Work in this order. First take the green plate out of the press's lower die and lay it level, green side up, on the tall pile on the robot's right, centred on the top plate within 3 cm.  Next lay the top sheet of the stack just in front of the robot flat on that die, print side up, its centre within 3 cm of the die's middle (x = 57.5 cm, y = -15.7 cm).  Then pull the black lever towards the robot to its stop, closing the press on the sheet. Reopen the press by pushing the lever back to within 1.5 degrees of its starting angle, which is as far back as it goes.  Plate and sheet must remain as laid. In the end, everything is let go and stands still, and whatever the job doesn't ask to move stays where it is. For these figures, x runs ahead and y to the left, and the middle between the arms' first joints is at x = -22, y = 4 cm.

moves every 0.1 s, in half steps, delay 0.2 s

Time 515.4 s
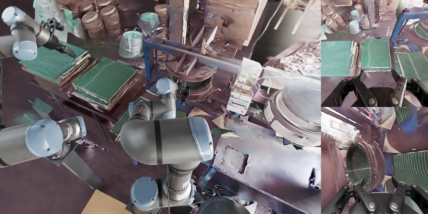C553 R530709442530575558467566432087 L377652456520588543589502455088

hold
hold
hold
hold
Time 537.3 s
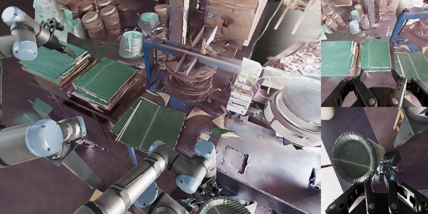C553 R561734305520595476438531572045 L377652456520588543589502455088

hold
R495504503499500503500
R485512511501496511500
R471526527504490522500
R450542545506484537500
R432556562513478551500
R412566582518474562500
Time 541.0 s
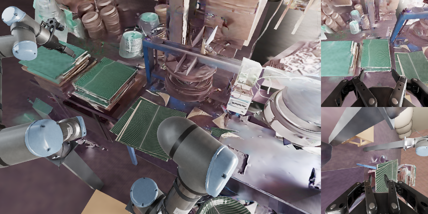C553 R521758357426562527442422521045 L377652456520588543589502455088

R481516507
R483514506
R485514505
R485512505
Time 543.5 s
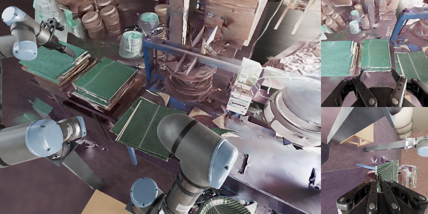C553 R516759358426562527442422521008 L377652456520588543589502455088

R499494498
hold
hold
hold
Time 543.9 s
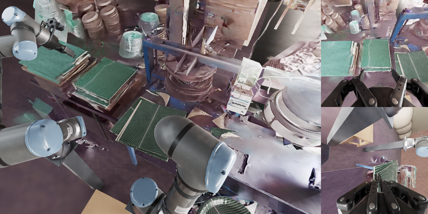C553 R516758357426562527442422521008 L377652456520588543589502455088

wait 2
R500500500
R498496496500498504492
R494488492501498506492
R488478488501496511492
R484466483503494516492
R479452479505494520492
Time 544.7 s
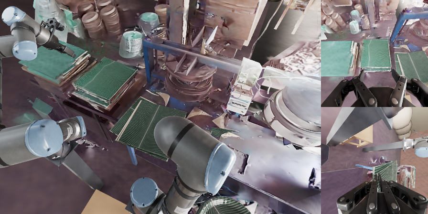C553 R516757357425561526443421521008 L377652456520588543589502455088

R476440476506494523493
R474428472508496527493
R471416471509496529494
R470406472511498533494
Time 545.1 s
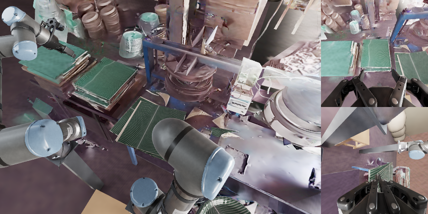C553 R513752354420555525448416519006 L377652456520588543589502455088

R470396472511500534495
R470386472512502536495
R470378474512506536496
R472372478514508535497
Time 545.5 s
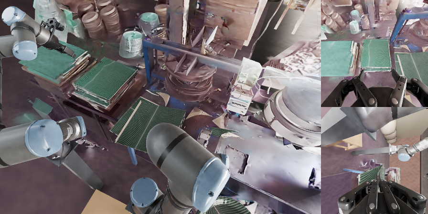C553 R510742350413543526460410515003 L377652456520588543589502455088

R475368479516510534498
R476368482515512533498
R480370485514514531498
R483374488513516529498
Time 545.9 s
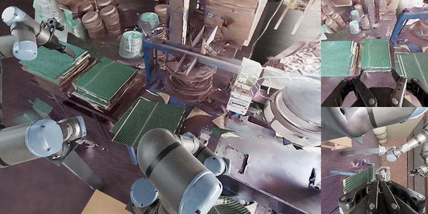C553 R506727347409528531474404510002 L377652456520588543589502455088

R487382491512518525498
R489392494512518521498
R491402495511516519498
R494416496509514515498
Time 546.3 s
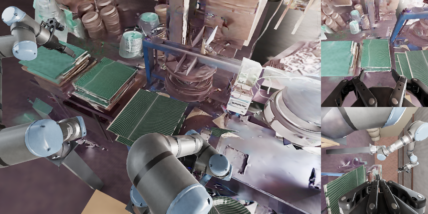C553 R504712346408514537487401506002 L377652456520588543589502455088

R495432498508512512498
R497450499504508509498
R497468499503506505498
R500482500
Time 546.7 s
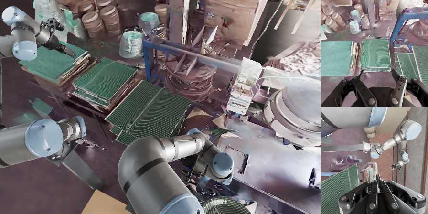C553 R503702345410506543494400503002 L377652456520588543589502455088

R500490500
R500494500
R501496502
hold
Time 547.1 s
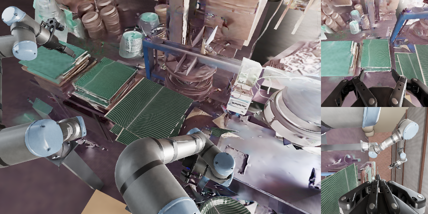C553 R503699345411504545496400502002 L377652456520588543589502455088

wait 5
R507498506
R527494525
R556486555
R592480594
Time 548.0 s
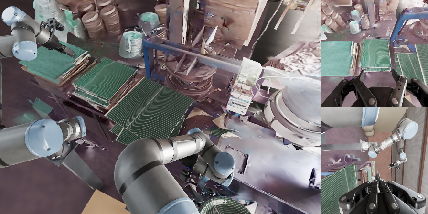C553 R503699345411504545496400502002 L377652456520588543589502455088

R626474634500502500498
R653474669
R673480702
R637488663
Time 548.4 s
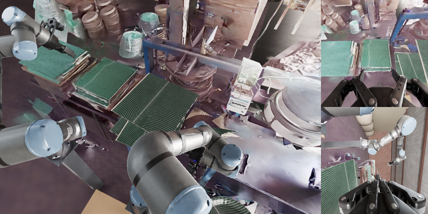C553 R513696355411504545496400502002 L377652456520588543589502455088

R642496679498504501498
R644506691
R653516716
R620516674
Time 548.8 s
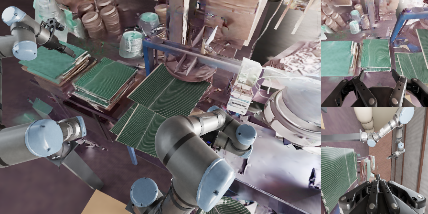C553 R531694377411505546496400502002 L377652456520588543589502455088

R616526680
R607534675500502500498
R603540679
R594544670
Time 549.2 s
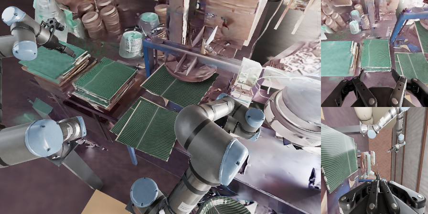C553 R547696400412505547496400502002 L377652456520588543589502455088

R576542645500502500498
R555536609
R535526570
R519516542
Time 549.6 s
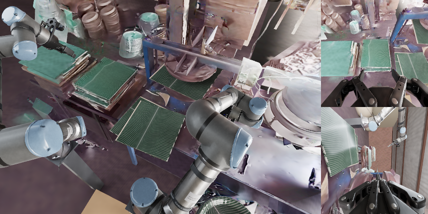C553 R559700420412505548496400502002 L377652456520588543589502455088

R510510522
R504506509
R502504504
hold
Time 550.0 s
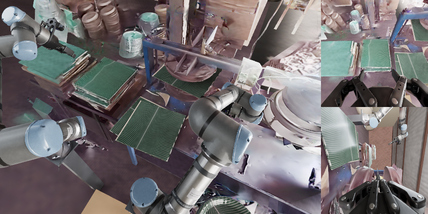C553 R562703426412505548496400502002 L377652456520588543589502455088

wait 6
R500508500
R500518500
R500528500
R500534500
R500534500
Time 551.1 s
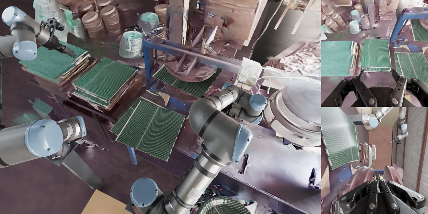C553 R562704427412505548496400502002 L377652456520588543589502455088

R500532500
R500530500
R500526500
R500520500
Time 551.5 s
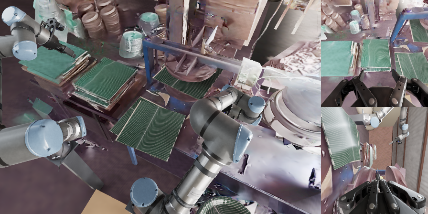C553 R562708427412505548496400502002 L377652456520588543589502455088

R500512500
R502508499500502500535
R502504499500502500535
R503502497500500500535
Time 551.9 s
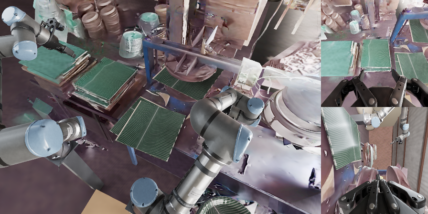C553 R562710427412505548496400502002 L377652456520588543589502455088

R503500497500500500535
R506498495500500500525
R510498493500500500509
R518498487
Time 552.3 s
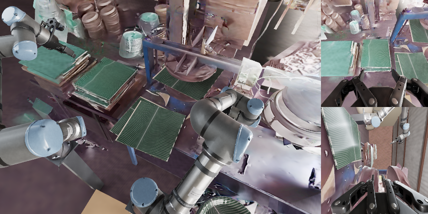C553 R562711427413505549496400502032 L377652456520588543589502455088

R524498485
R520498486
R518494483
R518490481
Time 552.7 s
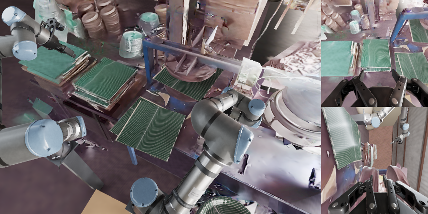C553 R564711425413505549496400502037 L377652456520588543589502455088

R516488482
R510482480498500496500
R506476480
R501468478497500493500
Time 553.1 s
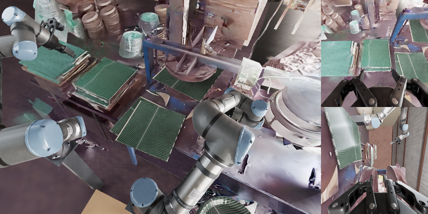C553 R566710423413505549496400503037 L377652456520588543589502455088

R498464477497500493500
R497462475496500491500
R497460475496498491500
R498468481497498493500
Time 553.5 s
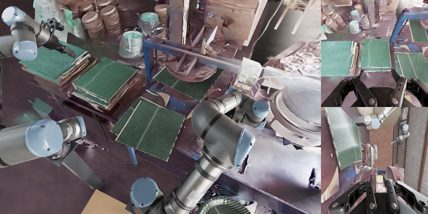C553 R566707421413508549494400504037 L377652456520588543589502455088

R498476486
R498484492
R500490496
R499494498
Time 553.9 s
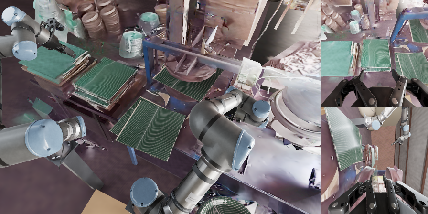C553 R566704419413511548491401505037 L377652456520588543589502455088

R499494498
R499496498
hold
hold
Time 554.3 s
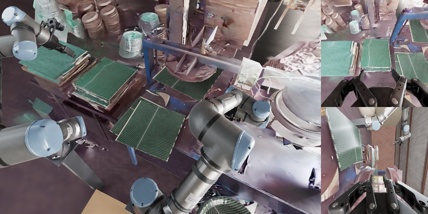C553 R566703418413511548490401506037 L377652456520588543589502455088

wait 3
R494498496501498497500
R476494482507490490500
R453486460512478479500
R425482433522462466500
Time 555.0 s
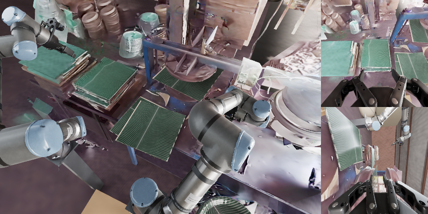C553 R566703418413511548490401505037 L377652456520588543589502455088

R403482404530448451500
R390488377537434437500
R388500353542422423500
R399514335545414411500
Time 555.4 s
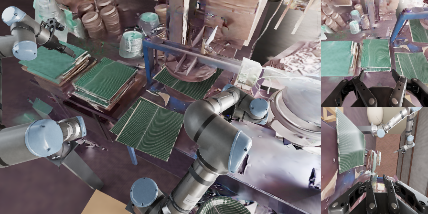C553 R558701411409519537477403495037 L377652456520588543589502455088

R424528326547408401500
R454540325547406392500
R489548333545406389500
R524548348544410385500
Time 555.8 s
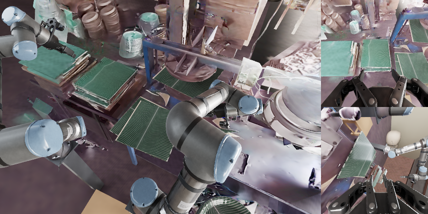C553 R545702392412547511452419466037 L377652456520588543589502455088

R553542367539416385500
R576530388536424387500
R590516408532434393500
R593502429527444401500
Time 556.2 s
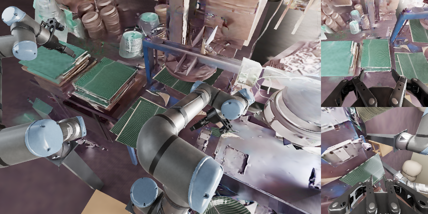C553 R546707372443582495442455433037 L377652456520588543589502455088

R589492444522456415500
R576486458518466430500
R557486471514476449500
R536488483509486467500
